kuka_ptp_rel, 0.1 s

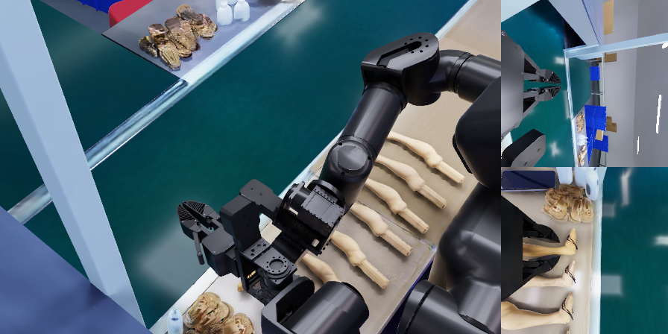R joints -83 -9 99 -107 -157 -8 -73, 337 142 35, 17 17 -97, 7 -98 -16, 30. L joints 1 9 9 -158 15 76 -4, 476 222 220, 96 -15 -22, -16 -99 -3, 5. Camera 26 593 1025, 41 -49 -77, -78 -63 -1

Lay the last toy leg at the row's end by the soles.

R: PTP_REL {A1 -1.31, A2 -0.50, A3 -1.72, A4 -0.94, A5 -1.71, A6 0.20, A7 -1.52}
R: GRIP(30.5)
L: GRIP(4.7)
